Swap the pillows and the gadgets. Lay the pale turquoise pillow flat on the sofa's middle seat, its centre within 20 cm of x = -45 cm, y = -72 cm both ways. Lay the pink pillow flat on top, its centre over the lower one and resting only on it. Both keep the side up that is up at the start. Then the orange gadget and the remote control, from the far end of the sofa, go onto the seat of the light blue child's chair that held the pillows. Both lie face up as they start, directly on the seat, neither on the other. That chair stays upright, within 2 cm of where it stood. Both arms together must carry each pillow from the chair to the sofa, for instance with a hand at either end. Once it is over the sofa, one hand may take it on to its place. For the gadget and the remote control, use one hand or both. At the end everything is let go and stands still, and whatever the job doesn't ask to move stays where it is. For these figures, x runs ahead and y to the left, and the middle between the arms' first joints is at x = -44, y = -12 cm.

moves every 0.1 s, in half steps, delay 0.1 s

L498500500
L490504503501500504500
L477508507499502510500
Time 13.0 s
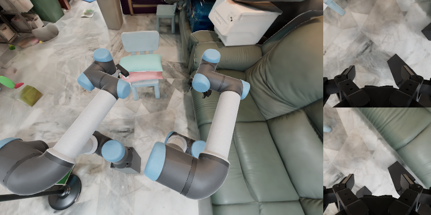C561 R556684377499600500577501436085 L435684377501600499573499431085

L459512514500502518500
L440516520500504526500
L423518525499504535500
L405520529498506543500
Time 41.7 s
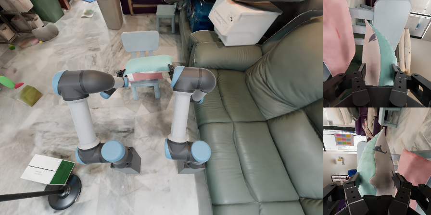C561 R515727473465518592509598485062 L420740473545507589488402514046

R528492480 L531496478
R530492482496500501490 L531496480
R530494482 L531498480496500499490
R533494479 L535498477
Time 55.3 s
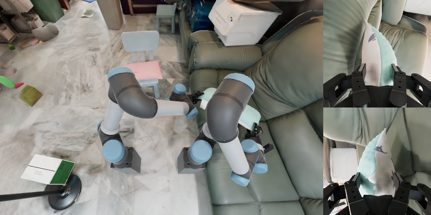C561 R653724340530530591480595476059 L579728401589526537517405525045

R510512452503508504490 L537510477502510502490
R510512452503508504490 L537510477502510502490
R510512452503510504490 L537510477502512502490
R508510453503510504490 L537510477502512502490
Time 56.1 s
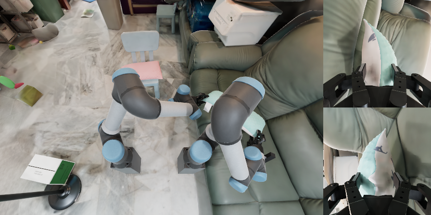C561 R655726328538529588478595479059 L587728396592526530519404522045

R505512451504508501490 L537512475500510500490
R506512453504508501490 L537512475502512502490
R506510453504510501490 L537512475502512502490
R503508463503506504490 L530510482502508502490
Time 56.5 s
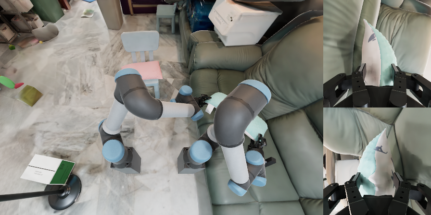C561 R657727322541527587477595481059 L591728393593525526520404520045

R503508463503506504490 L530512480500508502490
R503510461503506504490 L531512480500508500490
R504510459503508504490 L533512475500510500490
R504510455504508501490 L535512475502510500490
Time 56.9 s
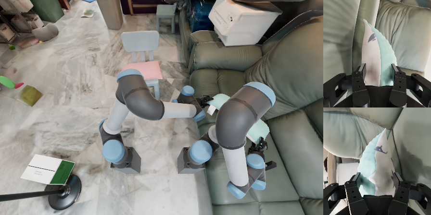C561 R657727318544527586476595482058 L594728390594525523521404519045

R504510453504510501490 L537512473502510500490
R504510453504510501490 L537512473502510502490
R503512451505510503490 L537512473502512502490
R504512453505508503490 L537512473502512502490
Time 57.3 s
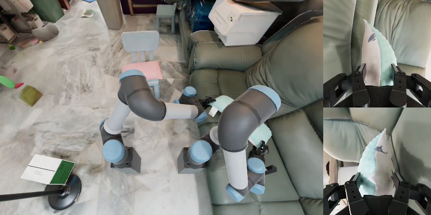C561 R658728312548526584476596484058 L598728387595525519522404517045

R504512453505508503490 L537512473502512502490
R502510453504508501490 L536514471502510500490
R502510453504508501490 L536514471502510500490
R502510453504510501490 L536514471502510500490
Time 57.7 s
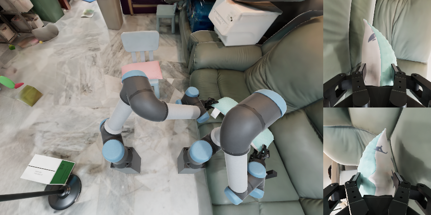C561 R659729306551525582475596486058 L602728384596525515522404515045

R501510451504510501490 L536514471502512500490
R501510451504510501490 L538512470502512502490
R501510451505510503490 L538512468502512502490
R501510451505508503490 L538512468500512502490
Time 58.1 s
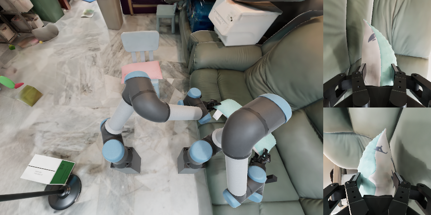C561 R660730300555524580475596488058 L606729380596524511522403513045

R501510451505508503490 L538514468500512502490
R502512453504508501490 L536514469500512500490
R502512453504510501490 L538514468502510500490
R502512453504510501490 L536514469502510500490
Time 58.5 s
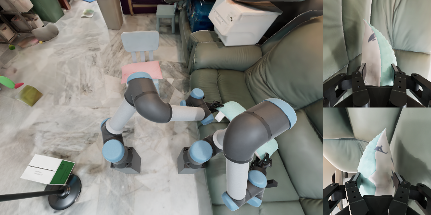C561 R660731294558524578474596490058 L610729377597524507523403511045

R500510454504510501490 L536514469502510500490
R500510458504508501490 L534512469502510500490
R500508460504508501490 L532512471502510502490
R499508464504506501490 L531512474502510502490
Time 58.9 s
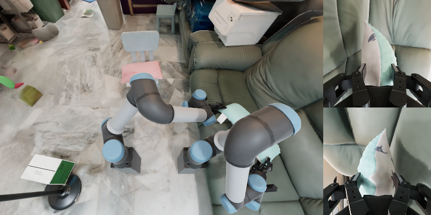C561 R661732289562523575474596492058 L614729373597523504523403510044

R500508468504506501490 L527512476500508502490
R498508472504506501490 L524514481500508502490
R500512482 L518520485
R498516488 L513524490
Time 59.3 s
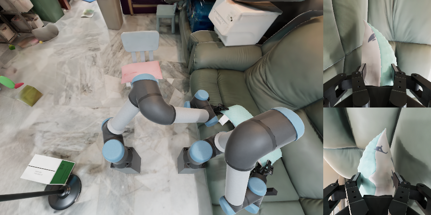C561 R661732284564522573474596494058 L617729370597524500524403508044

R499520494 L507528495
R498520498 L504530497
R498520500 L502530498
R496520503 L502530500
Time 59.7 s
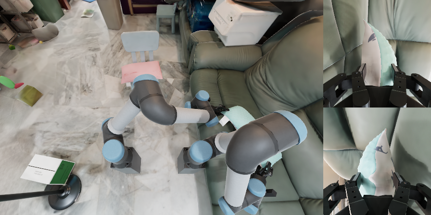C561 R661734283565522573474596494058 L618730369597524499524403508044

R496518503 L502530500
R496518503 L500530500
R497516505 L500528500
R497516505 L500526500
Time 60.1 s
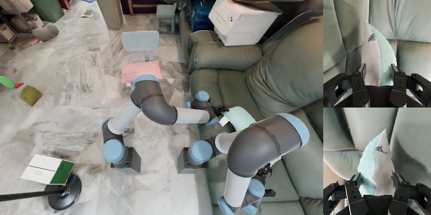C561 R661736283565522573474596494058 L619732369597524499524403507044

R497514505 L500526500
R497514505 L500526500
R497514505 L498526500
R497514505 L498524500
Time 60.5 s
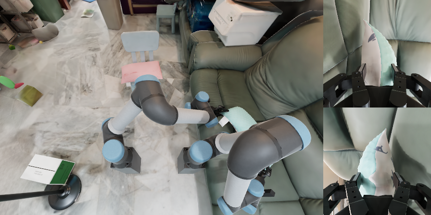C561 R661737283565522573474596494058 L619733369597524499524403507044

R497514505 L498524500
R497512505 L498524500
R497512505 L498524500
R497512505 L498524500
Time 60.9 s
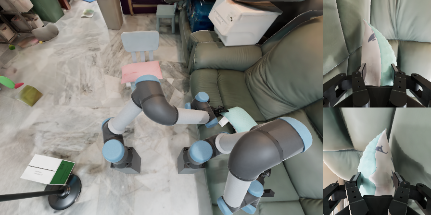C561 R661738283565522573474596494057 L619734369597524499524403507044

R497512505 L498526500
R497512505 L498526500
R497510505 L498524500
R497508505 L498522500
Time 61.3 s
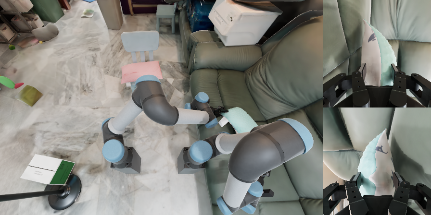C561 R661739283565522573474596494057 L619735369597524499524403507044

R497508505 L498520500
R497506505 L498518500
R497506505 L498516500
R497504505 L498514500
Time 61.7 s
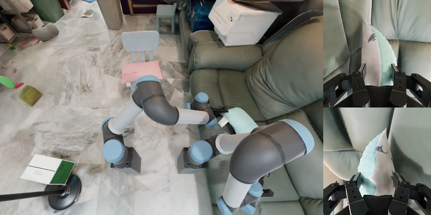C561 R661740283565522573474596494057 L619736369597524499524403507044

R497502505 L498512498
R497500505 L498510498
R499500504 L498510498
R499500504 L498510498
R499500504 L498510498
R499500504 L498508498
R499500504 L498508498
R499500504 L498508498
R499500504 L498508498
R499500504 L498508498
R499500504 L498508498
R499512504 L498520498
R499524504 L498532498
R499528504 L498536498
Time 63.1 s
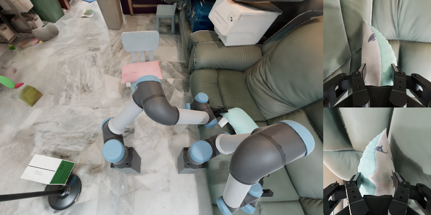C561 R661740283565522573474596494057 L619737370597524499524403508044

R499528504 L498538498
R499522504502498502524 L498530498500500500524
R499514504502498502524 L498522498500500500524
R499508504502498502524 L498518498500500502524
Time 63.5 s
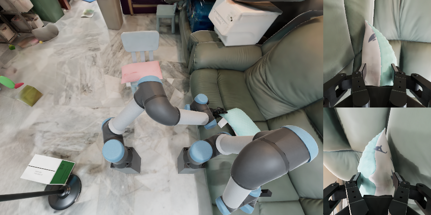C561 R661743283565522573474596495057 L619740370597523499523403507044

R497506505500498502524 L498514498498500502525
R497504505500498502523 L498512498498500502520
R498502502500500500507 L498508500498500502505
L498502502
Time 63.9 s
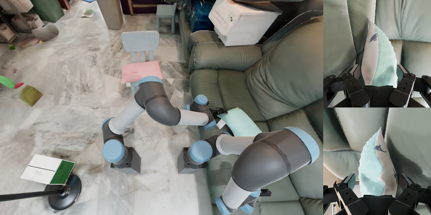C561 R661744283564522573473596495081 L619742369597524499524403508068

hold
L501496504
L501496504
L501494504
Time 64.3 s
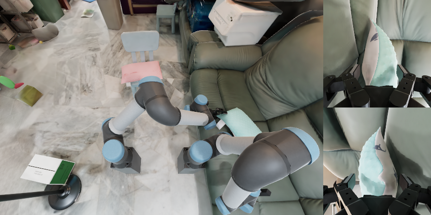C561 R660744283564522573473596495081 L618743369597525498525403508068

L501494504
L501494504
R507500489 L494494513
R511500478 L485496520
R516500470 L478496527
R519500461 L472496532
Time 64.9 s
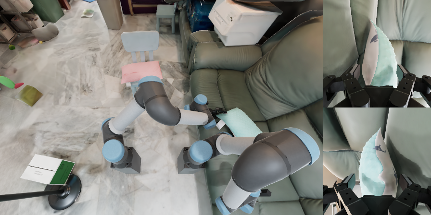C561 R661744282565522573474596495081 L618742370597525499525403508068

R515500466 L474496528
R517500463 L472496530
R517500463 L470496530
R519500463 L468496531
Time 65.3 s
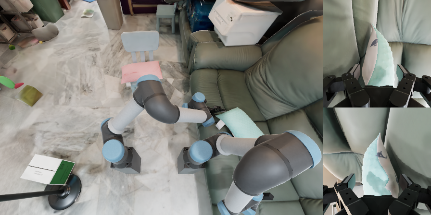C561 R663744278565522573474596495081 L615742374597524499525403508068

R519500463 L468496531
R519500465 L470496528
R514488472 L471484524
R511478478 L474474518
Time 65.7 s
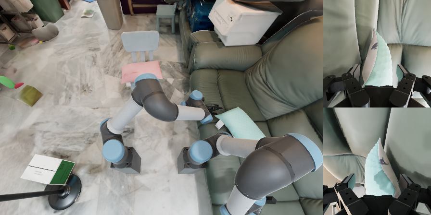C561 R665744274565522573474596495081 L611742377597524499524403508068

R508468485 L476464513
R506460487 L477458509
R507454489 L477454507
R507452489 L476452505
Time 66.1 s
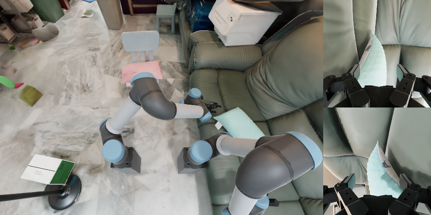C561 R666741272565521573474596495081 L609739380597524499524403508068

R507458491 L478458505
R505468493 L484468502
R503478495 L488480502
R502486498 L492488499
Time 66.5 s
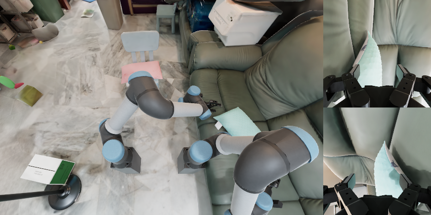C561 R667737271565521573474596495081 L607734380597524499524403508068

R502492498 L494494499
R502494498 L496496499
R502496498
hold
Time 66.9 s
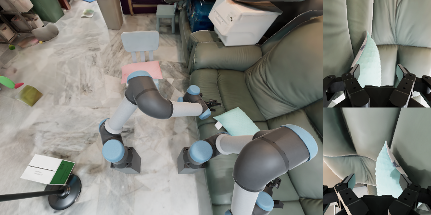C561 R667736270565521573474596495081 L606733380597524499524403508068

hold
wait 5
L488502514500498498500
L449504554500490498500
L386508609501482496500
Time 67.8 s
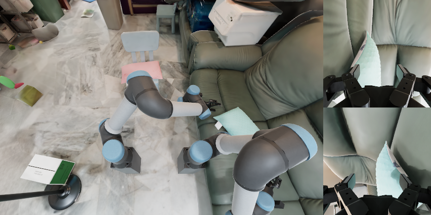C561 R667735270565522573474596495081 L605733381597524499524403508068

L309508666501472494500
L328506647501474494500
L268506673501468492500
L320504628501474494500
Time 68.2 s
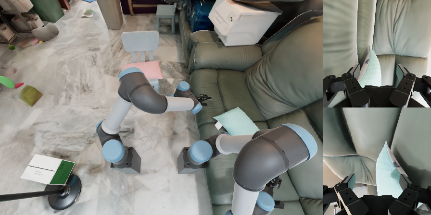C561 R667735270565522573474596495081 L589734396597522508521403510068

L254504647501466492500
L305502608501474494500
L238504621503466492500
L294502587501474494500
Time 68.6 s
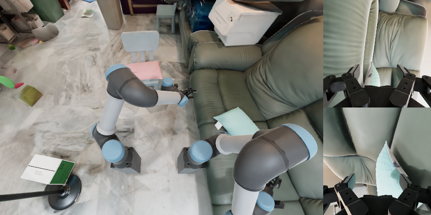C561 R667735270565522573474596495081 L563735413596519520517402512068

L232504592503466492500
L293502565503474494500
L242502560503466494500
L302500540503474495500
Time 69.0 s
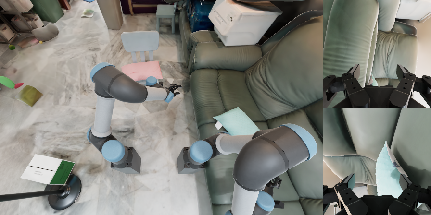C561 R667735270565522573474596495081 L535736424593516532513402513068

L264502531503470495500
L254502516505468493500
L258500505505468495500
L299500495505474495500
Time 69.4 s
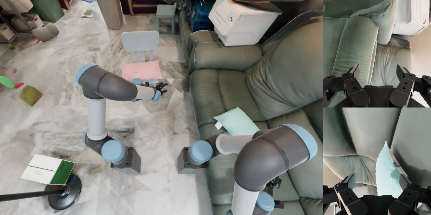C561 R667735270565522573474596495081 L508736429589514544509401513068

L362498493504482497500
L418498493502490498500
L457498496
L479498497
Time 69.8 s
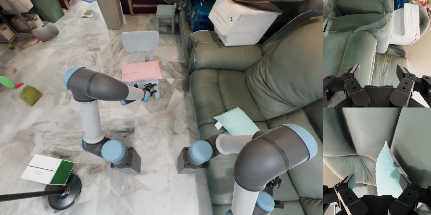C561 R667735270565522573474596495081 L488736428585512552507401512068

L490498497
L496498499
hold
hold
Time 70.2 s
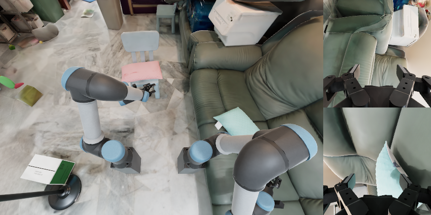C561 R667735270565522573474596495081 L486736428585511552506401512068

L490506516500496500500
L461522554502488500500
L414548609506474497500
L352582670509458495500
L367574650509462495500
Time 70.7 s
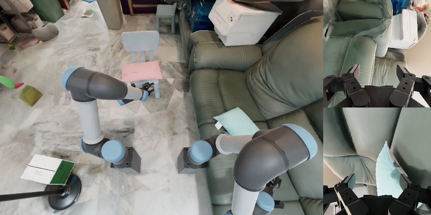C561 R667735270565522573474596495081 L482738433582510556505401511068

L311602680511452494500
L351582634508464497500
L289614654512454496500
L334592614508464497500
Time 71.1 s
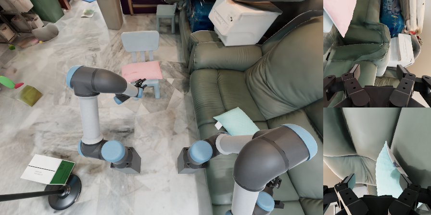C561 R667735270565522573474596495081 L463748453571506570501400507068

L267624627512452496500
L317600594510462497500
L257630596512454496500
L312604568510464497500
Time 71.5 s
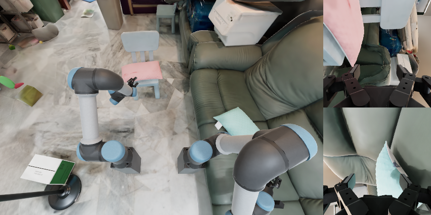C561 R667735270565522573474596495081 L439760467558502581499400503068

L264628561512456496500
L320602541508468497500
L292616531510462499500
L295618518510464499500
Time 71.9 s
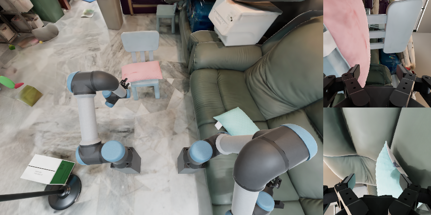C561 R667735270565522573474596495081 L414772475544497590497400498068

L320604509508468499500
L367578504506476499500
L417552499504486499500
L456532500502492500500
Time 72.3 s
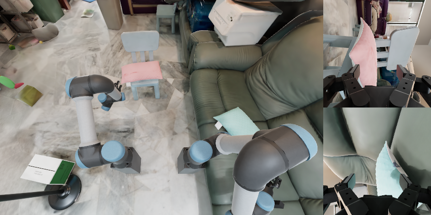C561 R667735270565522573474596495081 L392784477532493595498400494068

L480520501
L492514501
L496512501
L500510500
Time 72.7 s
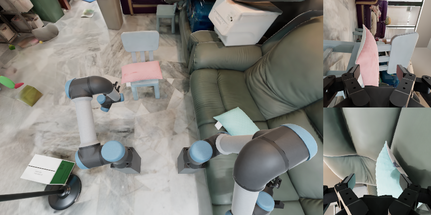C561 R667735270565522573474596495081 L388786477530493595498400493068

L500506500
hold
hold
hold
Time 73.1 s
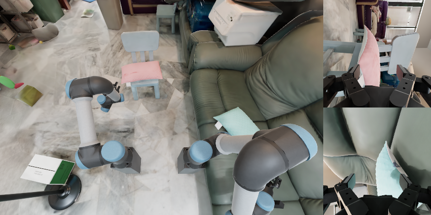C561 R667735270565522573474596495081 L388787477529493595498400493068

hold
R505498503498498500500
R518492514492494501500
R538482529482486502500
R565464548472480500500
R591438574461472497500
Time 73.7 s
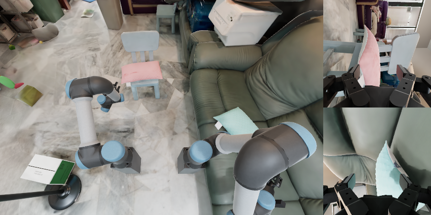C561 R669735272563524574473596492081 L388787477529493595498400493068

R615408605453468492500
R631370641447466485500
R636332683446464475500
R604356653459472477500
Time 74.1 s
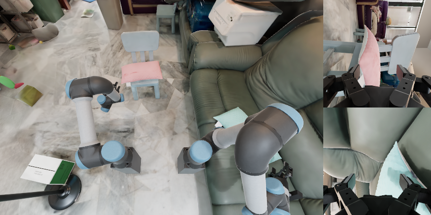C561 R681726283554536576477593471081 L388787477529493595498400493068

R592326687462472471500
R562366643475480477500
R551334681476476469500
R534304715477474463500
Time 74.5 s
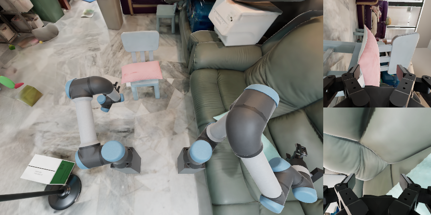C561 R693708303549544575490589455081 L388787477529493595498400493068

R523334681483478468500
R500310708487476463500
R493358656492482473500
R473342673494480469500
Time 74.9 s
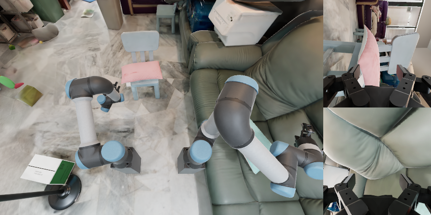C561 R696688325547543577507585448081 L388787477529493595498400493068

R458338677496480468500
R447340673498480468500
R449366644500484474500
R461404600502488482500
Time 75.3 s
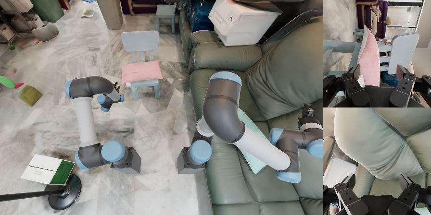C561 R693670345546539579521582447081 L388787477529493595498400493068

R474440560500492488500
R484466532501496494500
R492480517
R495488509
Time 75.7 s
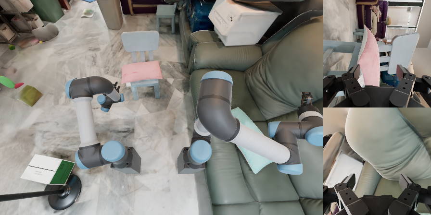C561 R689661355545536581528581448081 L388787477529493595498400493068

R497492506
R499494504
R498496502
hold
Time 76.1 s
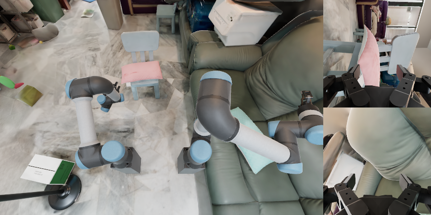C561 R689660355545536582528581449081 L388787477529493595498400493068

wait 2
R501504504
R497510519498496502500
R490522544497492505500
R480536575495488507500
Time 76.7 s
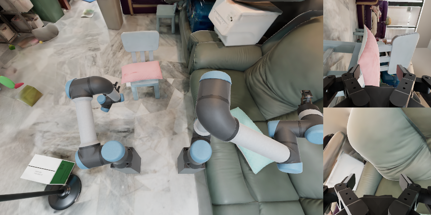C561 R688660356545536582529581449081 L388787477529493595498400493068

R469552611493484511500
R455568645492480513500
R438582676490476514500
R417594705488472516500
